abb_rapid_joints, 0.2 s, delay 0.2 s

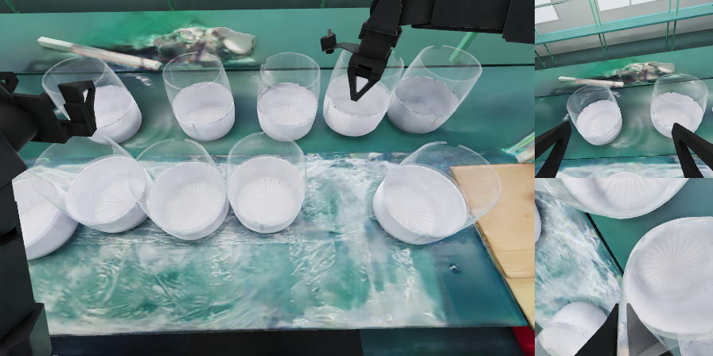R joints -88 24 115 -53 -102 37 72, 649 -178 152, -18 8 -98, 87 -46 -19, 7. L joints 0 -24 17 131 22 -1 -56, 508 334 297, 97 5 -22, 2 -99 -16, 99. Torso joints 77. Base. Camera 219 23 524, 50 0 -87, -1 -100 -1
T_ROB_R: MoveAbsJ [-87.5,24.2,115.2,-53.2,-102.2,36.7,71.6], vmax, fine, tool0;
T_ROB_R: g_MoveTo 6.9;
T_ROB_L: MoveAbsJ [-0.1,-24.5,16.5,130.6,21.6,-1.4,-56.4], vmax, fine, tool0;
T_ROB_L: g_MoveTo 99.1;
Set_torso [76.9];
Set_base [0.0,0.0,0.0];

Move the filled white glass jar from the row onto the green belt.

T_ROB_R: MoveAbsJ [-85.9,23.5,115.2,-51.3,-100.7,37.3,69.8], vmax, fine, tool0;
T_ROB_R: g_MoveTo 0.0;
T_ROB_L: g_MoveTo 99.7;
Set_base [-0.1,0.0,0.0];
